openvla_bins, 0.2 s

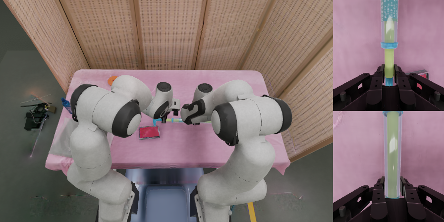R 176 59 1216, -2 52 86, -4 86 -52, 26. L -14 51 1215, -1 50 86, -4 86 -50, 17. Camera 1131, 2 -51 -86

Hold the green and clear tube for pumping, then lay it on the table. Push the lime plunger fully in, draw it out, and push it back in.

128 128 128 128 128 128 1 128 128 128 128 128 128 0
